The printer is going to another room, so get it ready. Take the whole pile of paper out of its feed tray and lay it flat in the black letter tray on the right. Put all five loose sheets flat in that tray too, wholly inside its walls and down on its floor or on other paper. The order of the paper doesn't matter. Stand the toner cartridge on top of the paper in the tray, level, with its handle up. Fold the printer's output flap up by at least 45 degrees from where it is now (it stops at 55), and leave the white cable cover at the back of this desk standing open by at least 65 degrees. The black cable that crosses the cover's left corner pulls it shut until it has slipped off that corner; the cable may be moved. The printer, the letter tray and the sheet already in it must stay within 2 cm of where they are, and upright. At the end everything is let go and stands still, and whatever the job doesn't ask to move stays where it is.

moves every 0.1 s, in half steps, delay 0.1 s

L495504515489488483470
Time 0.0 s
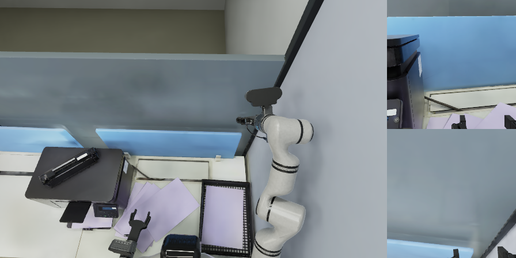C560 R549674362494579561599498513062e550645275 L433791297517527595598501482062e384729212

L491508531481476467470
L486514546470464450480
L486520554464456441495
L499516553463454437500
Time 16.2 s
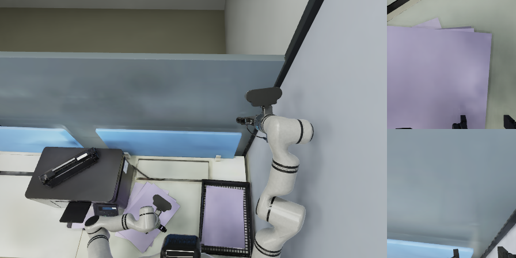C560 R549674362494579561599498513062e550645275 L452809281500600500584500446060e402734272

hold
hold
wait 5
L502522502
L501542504
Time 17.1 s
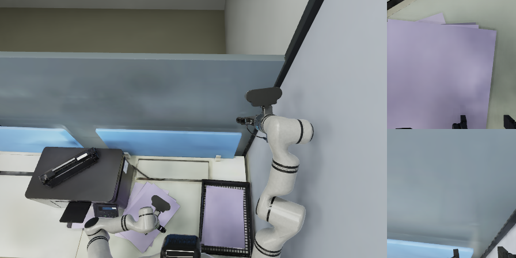C560 R549674362494579561599498513062e550645275 L451810281499600500585501448060e402735270

L503542503
L503534503
L504526501
L502520498
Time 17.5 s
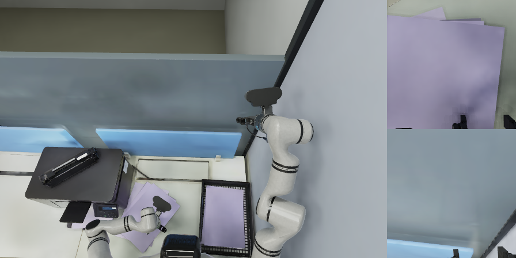C560 R549674362494579561599498513062e550645275 L451818282499600500585501448060e402737268

L504510499
L502504498
hold
hold
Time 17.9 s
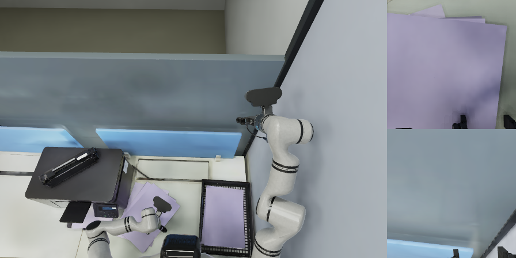C560 R549674362494579561599498513062e550645275 L451820282499600500585501448060e402737267

hold
L502500500498502498460
L500500500498502498460
L498500502500498500460
L500500500500500500471
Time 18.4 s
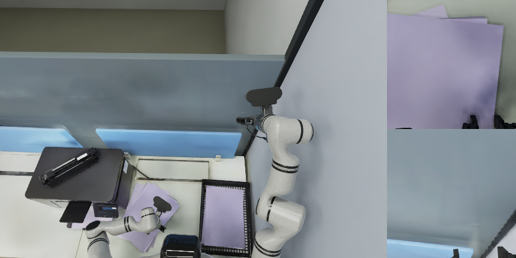C560 R549674362494579561599498513062e550645275 L452820282500600500585500447024e402737267

L500500500500500500483
L502500500500500500492
L502500500500500500493
L500500500500500500492
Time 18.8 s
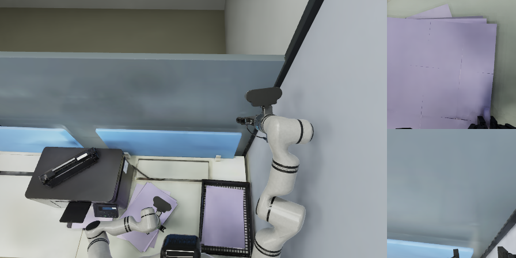C560 R549674362494579561599498513062e550645275 L452820282500600500585500447009e402737267

hold
hold
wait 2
L498468502502500502492
L495438503503500505492
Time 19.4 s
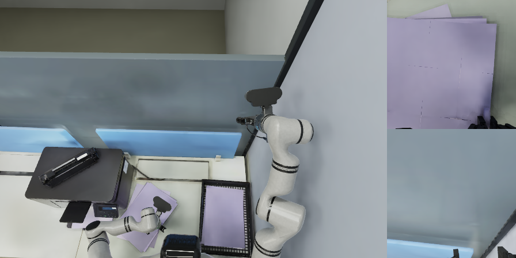C560 R549674362494579561599498513062e550645275 L451819281500600500585500448009e402737268

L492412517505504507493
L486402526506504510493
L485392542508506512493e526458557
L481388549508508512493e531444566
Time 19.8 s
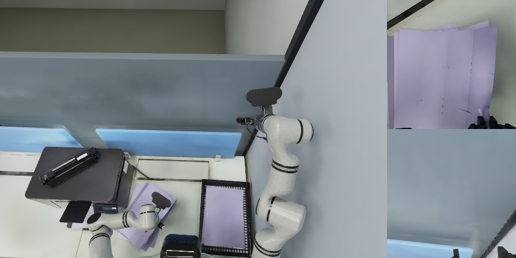C560 R549674362494579561599498513062e550645275 L450801285495600503585506447009e405731276

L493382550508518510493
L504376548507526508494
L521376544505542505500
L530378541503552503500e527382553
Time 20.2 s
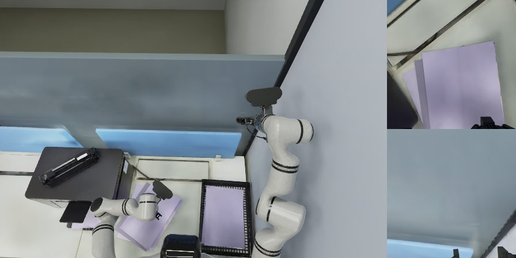C560 R549674362494579561599498513062e550645275 L450777295490599508576513436000e411718288

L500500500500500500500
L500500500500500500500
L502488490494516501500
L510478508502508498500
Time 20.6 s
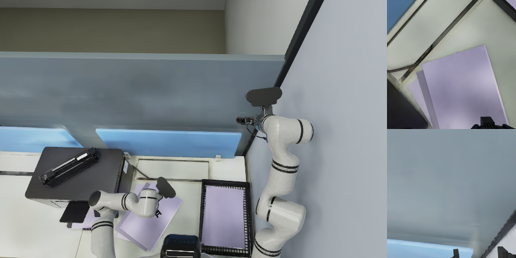C560 R549674362494579561599498513062e550645275 L451771296490599508567513427000e413710292

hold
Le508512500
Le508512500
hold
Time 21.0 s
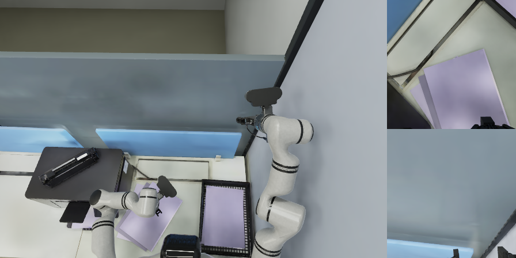C560 R549674362494579561599498513062e550645275 L452768297491599510565513425000e414708293

hold
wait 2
L501526494498494500540
L505550487497488497540
L508582473495480493540
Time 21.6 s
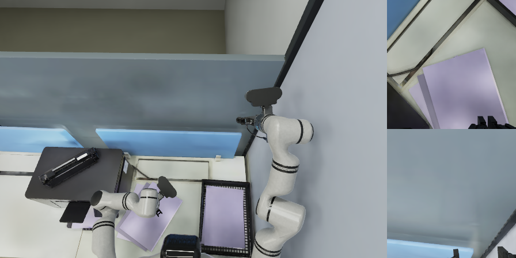C560 R549674362494579561599498513062e550645275 L452771296491599509567513427018e414711292

L511604468495474493533e468544470
L512614462493472492520e469546465
L513610470494472490510
L511606468494472490500
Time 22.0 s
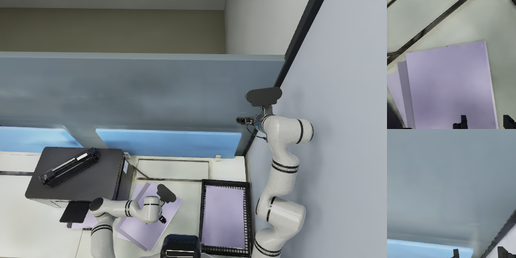C560 R549674362494579561599498513062e550645275 L454792290494600504579507439059e409721286

L511600468494474490500
L509574475495480493500
L508552483497486497500e500540463
L506526493498494498500e503526478
